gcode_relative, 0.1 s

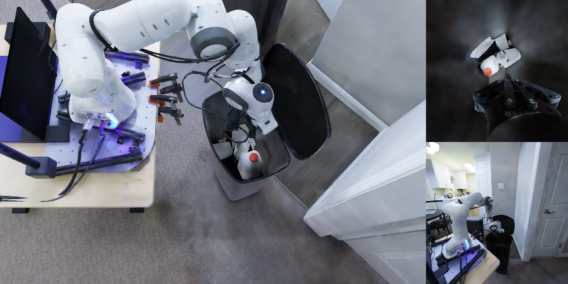R 494 -4 -238, -2 -3 -100, 18 98 -4, 0. Camera 336 -501 1206, 0 30 -96, 100 -1 0

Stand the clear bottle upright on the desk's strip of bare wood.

G91 G1 X-3.0 Y0.1 Z-11.0 A0.0 B0.0 C0.0 S34.3
